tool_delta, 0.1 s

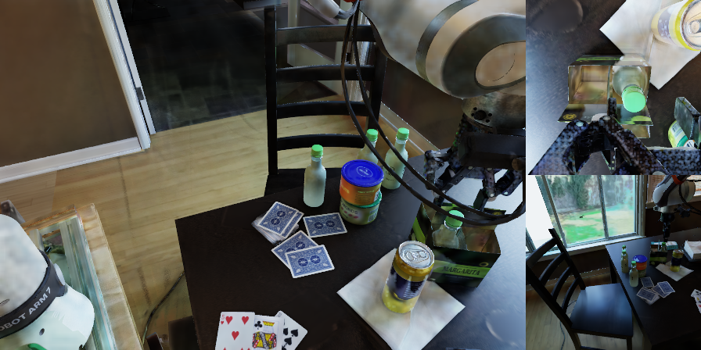R 302 429 405, 0 100 -3, -98 1 18, 58. Camera 623, -3 66 76, 100 4 0

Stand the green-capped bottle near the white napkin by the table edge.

R497493505499497498501
